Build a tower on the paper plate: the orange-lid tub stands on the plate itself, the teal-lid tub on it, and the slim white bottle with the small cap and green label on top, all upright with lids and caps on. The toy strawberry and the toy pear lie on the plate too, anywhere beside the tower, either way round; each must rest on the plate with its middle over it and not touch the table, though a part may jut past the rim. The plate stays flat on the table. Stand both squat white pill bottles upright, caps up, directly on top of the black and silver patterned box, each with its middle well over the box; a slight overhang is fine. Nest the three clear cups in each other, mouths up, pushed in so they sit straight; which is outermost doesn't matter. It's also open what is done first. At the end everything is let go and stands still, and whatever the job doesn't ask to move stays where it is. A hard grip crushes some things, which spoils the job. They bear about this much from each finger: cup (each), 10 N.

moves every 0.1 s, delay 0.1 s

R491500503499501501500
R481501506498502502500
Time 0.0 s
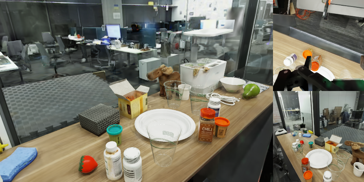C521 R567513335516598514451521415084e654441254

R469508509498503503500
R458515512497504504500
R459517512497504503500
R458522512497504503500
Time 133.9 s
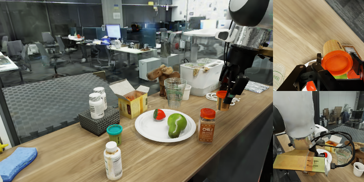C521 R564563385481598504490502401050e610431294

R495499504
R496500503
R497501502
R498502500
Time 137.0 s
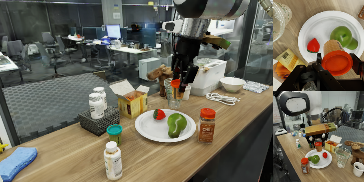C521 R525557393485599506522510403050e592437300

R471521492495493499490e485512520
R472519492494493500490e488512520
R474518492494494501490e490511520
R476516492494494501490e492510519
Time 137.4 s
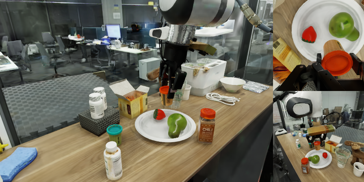C521 R516561390484599501529505404050e589440305

R478514492495495502490e494509518
R481512492495495502490e495508516
R484511492496496501490e496507514
R489510494496497501490e497506511
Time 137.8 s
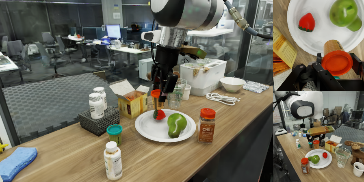C521 R509562388481598496532503405050e588442309

R493509495497498500490e497505508
R497509496497498500490e497504506
R499508496
R501508496
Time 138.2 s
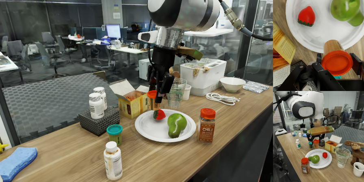C521 R507563388480598495533502406050e588442311

R501508496
R501509496
R501509496
R500508497
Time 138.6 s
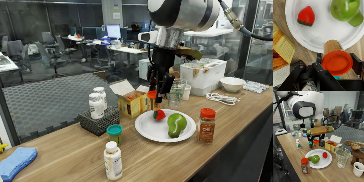C521 R508563387481598494534501406050e588442311

R500505498
R499502499
hold
R499498499
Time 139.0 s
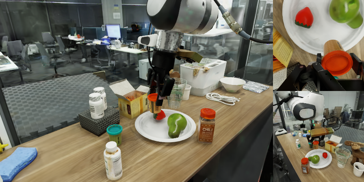C521 R508565387481598493535500406050e587443312

R499498499
hold
hold
hold
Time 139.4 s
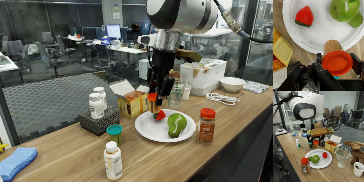C521 R507565387481598493535500406050e587443312

hold
R499513503
R497525506
R497538506
R497546508
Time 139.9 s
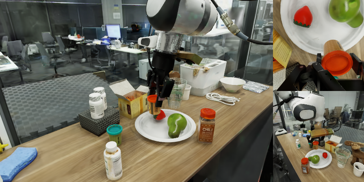C521 R508568386481598491535498406050e585445313

R496546508
R496541508
R495532507503501500490
R495523507503501500490
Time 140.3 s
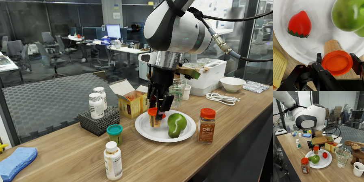C521 R508581387481598491535498406050e581449317

R496516507503500500490
R496511507
R497507507503500501517
R497505506503501501517
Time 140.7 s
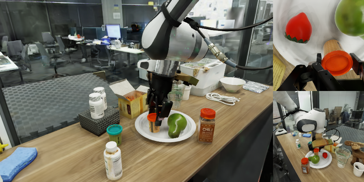C521 R507584387482598491535498406050e579451318

R498504506503501501517
R498503505503501501512
R498503505
R499504504
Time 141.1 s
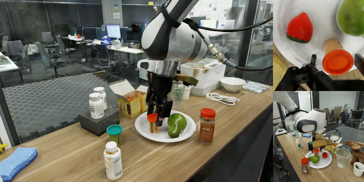C521 R507584388481598492535499406067e578452318

R500504503
R501504501
R501503500
hold
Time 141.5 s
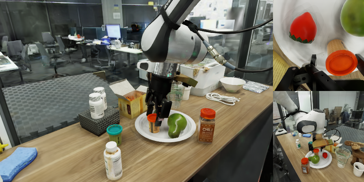C521 R506585389481598494534500406068e578452319

hold
R501499499
R501492499
R501486499
R496477496499508498500
R491470493499516496500
R481466486498522494500
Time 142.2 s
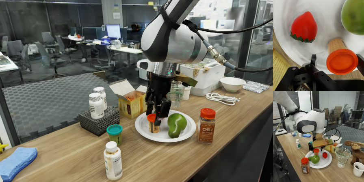C521 R505584389480598494531501405068e578452318

R474467480498525493500
R469470477498526492500
R469474478498527491500
R469478480498528491500
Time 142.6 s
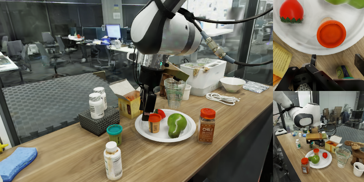C521 R495575382483599498505498400068e576450311

R469481482498529491500
R470485485498528491500
R473490489499525491500
R477494493500521491500
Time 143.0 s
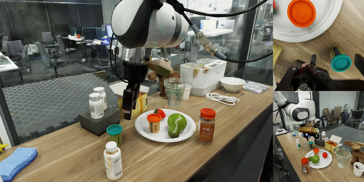C521 R486570376486599498481495402068e573450307

R482497496500520491500
R486499499500519491500
R489499500501517491500
R493499502501514492500
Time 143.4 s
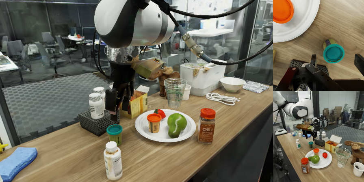C521 R479569372490600498461494408068e569453304

R494499502501515492500
R495499502501517491500
R495499502501518491500
R497499502501514492500
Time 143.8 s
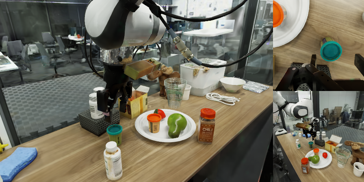C521 R476570371493600498448495415068e566455303

R498499503502513492500
R499500503502513492500
R501499503502511493500
R502498504502507494500
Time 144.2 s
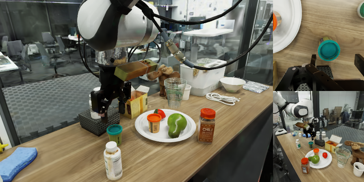C521 R475570370496600498439496421068e564457303

R503498504502505494500
R504497504502503494500
R504496504502503495500
R504496503502502495500
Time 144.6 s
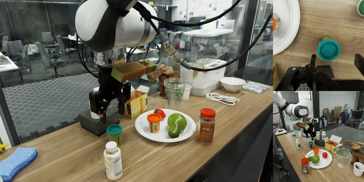C521 R475571370497600498437497422068e563458302

R503497502501502496500
R502499501501501497500
R501500501
hold
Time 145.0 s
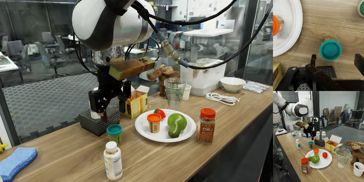C521 R475570371501600500436500423068e562458302

hold
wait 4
R498510501
R496520503
R495520503
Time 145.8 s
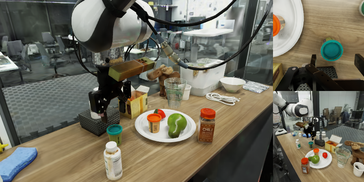C521 R476571371502600500436501423068e561459302

R494524503
R493524503
R492523502500500503500
R491518501499500504500
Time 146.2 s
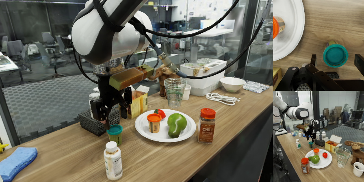C521 R476577372504600501436503423068e559462302

R491515500499500504500
R491513500499500504500
R492512500499500505500
R492513500498500505500
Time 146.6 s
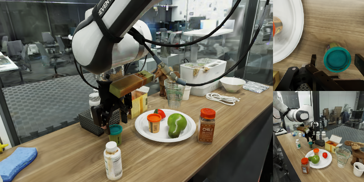C521 R476581372505600501436504423068e558464302

R493511500498500505500
R494511499498500504500
R494511499499500504500
R494509499499500505500
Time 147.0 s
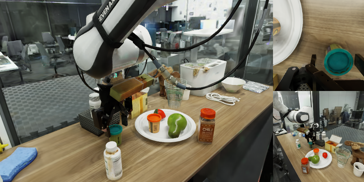C521 R477583372505600501436504423068e557465303

R493507499499500505500
R494505499499500505500
R494504498498499504500
R495503498498499504500
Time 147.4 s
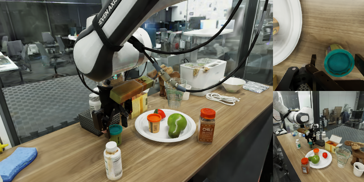C521 R476584372504600501436504424068e557466303

R495503498498499504500
R496503499499499504500
R498502500
hold
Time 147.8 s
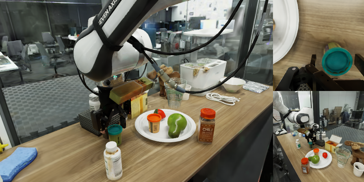C521 R474585372501600500436501423068e557466304

R502501498
R502500497
R501499498
R501498498
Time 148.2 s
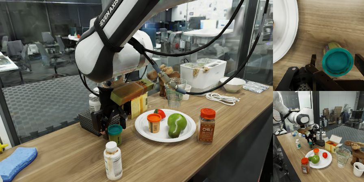C521 R475586372500600500436500423068e557466304

R501497499
R501497499
R501497499
R501498499
R501498499500500500460
R501498499500500499460
R501499499500500499460
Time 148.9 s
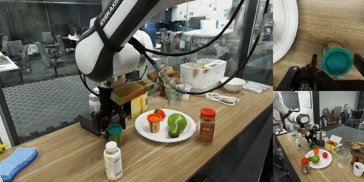C521 R474585372500600500436500423056e557466304

R501499499500500499460
R502500499500500499460
R502500500500500499460
R502500500500501499460
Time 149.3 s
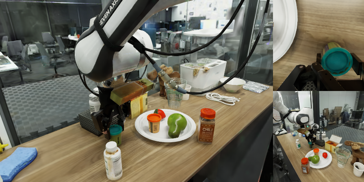C521 R474585371500600500436500423051e557465304

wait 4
R503490500
R505480499
R515466504
R525455507
